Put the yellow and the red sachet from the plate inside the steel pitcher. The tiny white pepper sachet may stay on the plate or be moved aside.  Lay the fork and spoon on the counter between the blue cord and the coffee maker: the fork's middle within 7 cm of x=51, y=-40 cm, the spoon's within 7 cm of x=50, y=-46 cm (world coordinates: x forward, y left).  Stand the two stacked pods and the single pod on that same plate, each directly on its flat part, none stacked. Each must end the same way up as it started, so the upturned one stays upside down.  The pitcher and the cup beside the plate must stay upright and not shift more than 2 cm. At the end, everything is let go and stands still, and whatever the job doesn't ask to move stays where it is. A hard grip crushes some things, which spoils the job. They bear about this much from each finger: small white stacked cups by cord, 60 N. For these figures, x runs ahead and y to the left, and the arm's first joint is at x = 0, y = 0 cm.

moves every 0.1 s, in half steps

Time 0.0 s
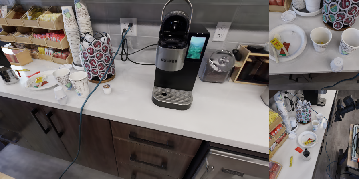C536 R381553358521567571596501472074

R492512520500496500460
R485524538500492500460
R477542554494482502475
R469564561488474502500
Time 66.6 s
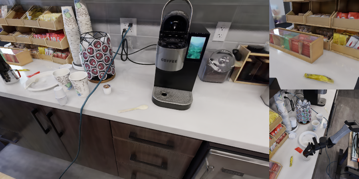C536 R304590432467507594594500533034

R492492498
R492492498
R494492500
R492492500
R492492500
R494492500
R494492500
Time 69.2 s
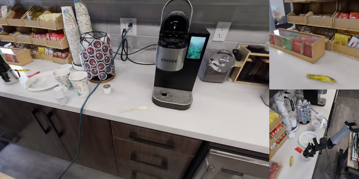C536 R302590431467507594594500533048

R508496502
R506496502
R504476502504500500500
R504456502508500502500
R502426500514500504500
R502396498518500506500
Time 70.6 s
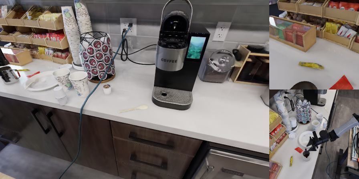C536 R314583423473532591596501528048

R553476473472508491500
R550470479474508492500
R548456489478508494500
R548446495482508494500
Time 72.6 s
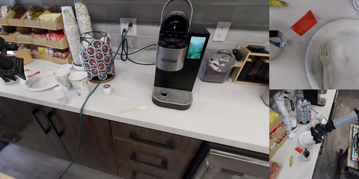C536 R342599406488578562599501517048

R512480500508498498500
R506476502508498500500
R504472502508498500500
R504472502508498500500
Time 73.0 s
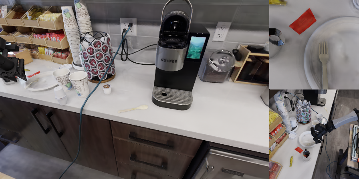C536 R342599406488578562599501517048

R506472502508498498500
R504476504508498498500
R504486502
R502498500
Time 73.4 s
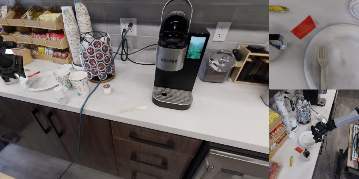C536 R343595406488575565598500518048

R502506498
R500506498
R500506498
R500504500
hold
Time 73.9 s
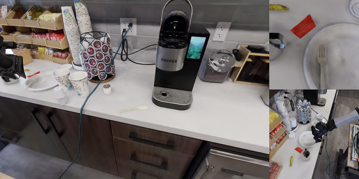C536 R343596406488575565598500518048

hold
R502508518502500500495
R505514536506502500495
R507520556508502502490
R509528570508502502490
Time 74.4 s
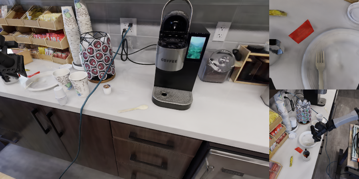C536 R344596411488573568599500517033

R509530568506502500495
R507526562506500500496
R501524546504500500492
R499530534
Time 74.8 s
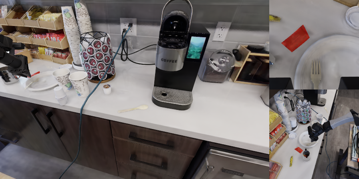C536 R345600417489571569599499516022

R500536522498500500506
R498542516494500500500
R498544514494500500500
R500538512494500500500
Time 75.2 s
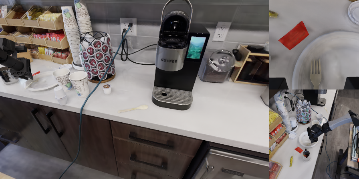C536 R345605418489573568599500516024

R500530512
R498528512496500500500
R498528512
R500528512
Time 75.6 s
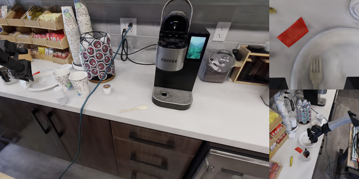C536 R345607417489574567599500516024

R500528512496500500500
R498528512
R498528512
R500524512
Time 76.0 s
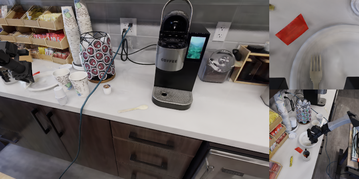C536 R345609417489575566599500516024

R498520512
R498520512
R500520512
R498520512
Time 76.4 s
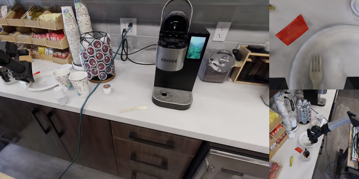C536 R345609417489575566599500516024

R500520512
R500516510
R500504508
R498494508
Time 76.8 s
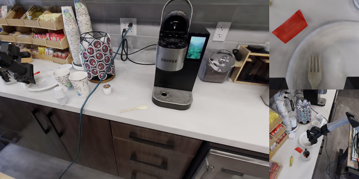C536 R345612418489576565599500516024

R500492508
R500496504
hold
R500504498
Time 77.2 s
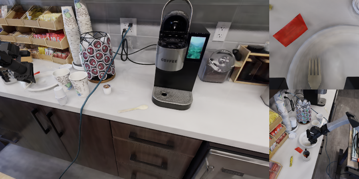C536 R345611419489575566599500516024

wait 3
R500504498
hold
R500502498498500500495
R500502498498500500495
R500500500498500500490
R500498500498500500492
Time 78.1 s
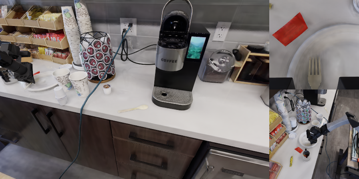C536 R345612419489575565599500516012

R500498500500500500492
R500498500500500500495
R500498500500500500495
R500498500500500500495
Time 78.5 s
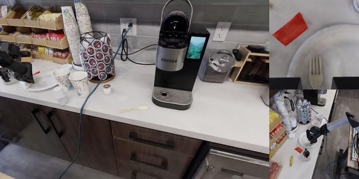C536 R345612418489575565599500516007

R500498500500500500495
R500466504506500500495
R500432510514500500505
R500406514520500502500
R500378516524500502500
R514362512524500502500
R528358509520502500500
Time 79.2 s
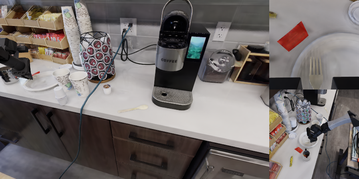C536 R346603419489573568599500516007

R550372501518506500500
R564388495516510500500
R572404487512514500500
R572412485512516500500
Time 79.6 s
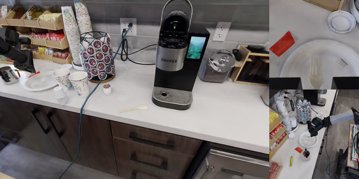C536 R357593418493571570600500510007

R572414485512516498500
R572414481512518498500
R574414479512520498500
R576416479514522498500
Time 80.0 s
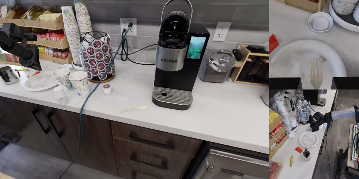C536 R369587415499571571600500501007

R580420479514524498500
R580426475512526498500
R581432473510526498500
R581436473510528498500
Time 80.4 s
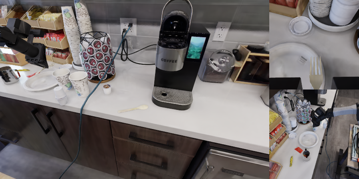C536 R382582412508570571599500489007

R581434473510530498500
R583430474512530496500
R584426476514530496500
R585426474514530496500
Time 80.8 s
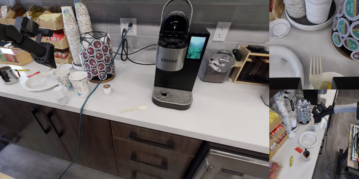C536 R396580408517570569597500476007

R585428474514532496500
R583432472512532494500
R583434472512532494500
R583438472512532494500
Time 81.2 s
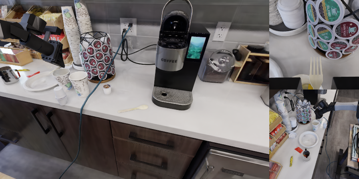C536 R410577405528568567592499462007

R585444472512532496500
R585452470510532496500
R585462472508530496500
R583474472506530496500
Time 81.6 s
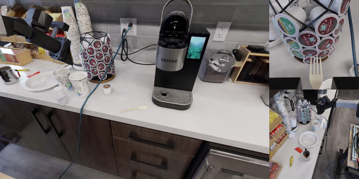C536 R424571400539565565586499449007

R583488474504530498500
R583502474502530500500
R583516472500528500500
R583518470500528500500
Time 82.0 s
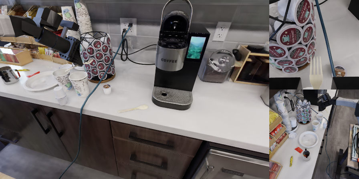C536 R438572396548564560578499438007

R583516472500528500500
R585512474502526498500
R583514474502526498500
R581518471502524498500
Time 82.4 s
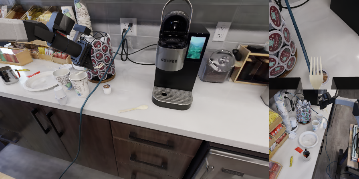C536 R452575391555564553570499429007

R579522473502522498500
R579526473502522498500
R578528475504518498500
R578530475504516498500
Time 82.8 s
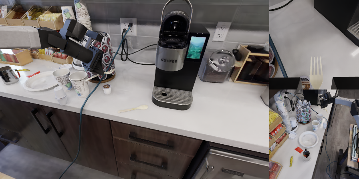C536 R465580387560564548563499422007

R574534477502510500500
R572536479502506500500
R568540481
R564544483
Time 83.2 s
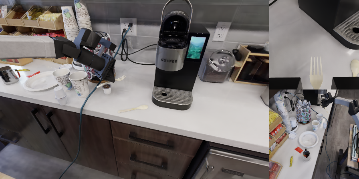C536 R477586382563564545558499419007

R560548485
R558552485
R552556485
R550560487
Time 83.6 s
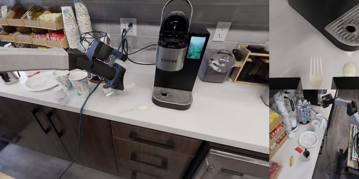C536 R487596378563564545558500419007

R536562491
R524558494
R510540498
R498542500
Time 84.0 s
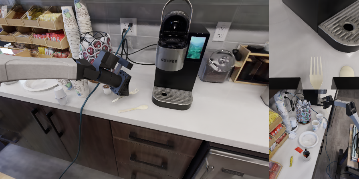C536 R493601377564561546559500419007

R492550498496498506500
R486564494492498510500
R484564492492498510500
R484560492492498510500
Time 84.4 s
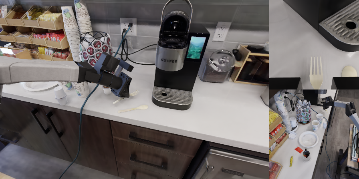C536 R493605377563562547559500420007

R486552492492500508500
R486550492494500508500
R486554492492500510500
R486552492492500508500
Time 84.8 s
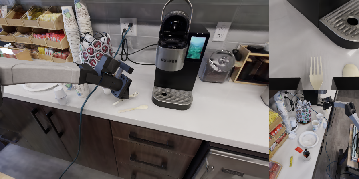C536 R492608377562564546559500420007

R486548492494500508500
R488538494494500506500
R488534494496500506500
R488536494496500506500
R488536494494500506500
R488536494496500506500
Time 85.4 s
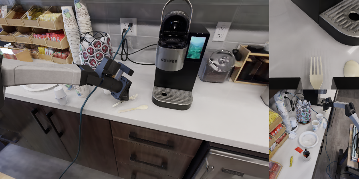C536 R492610376561565545559500420007

R488536494496500506500
R488534494496500506500
R488534494496500506500
R490530494496500506500
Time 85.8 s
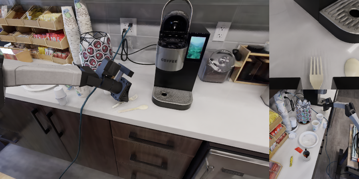C536 R491612376561566545559500420007

R492522496
R494512498
R498504500
hold
hold
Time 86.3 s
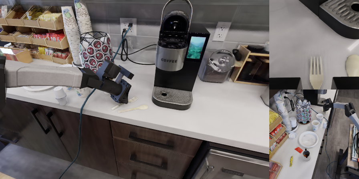C536 R491614375560567544559500420007

R498500500500500500521
R498500500500500500521
R498500500500500500514
R502500496
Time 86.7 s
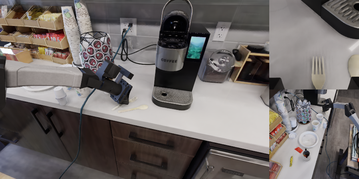C536 R490614376559567545560501420029

R504478498500502496500
R506456500502500494500
R510426502506500488500
R512396504510500484500
R506392506510496484500
R504390508512492482500
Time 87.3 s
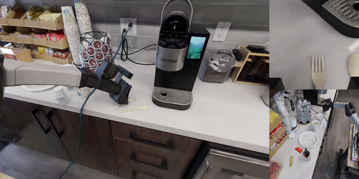C536 R490613376559567545560500420029

R498394510514482480500
R490402512516470478500
R484414512518460480500
R478422510518452480500
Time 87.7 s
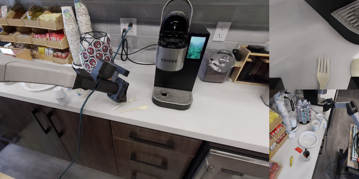C536 R487610376556561556570501428029

R478426510520448480500
R476424512522446480500
R474420516524444480500
R474418516524444480500
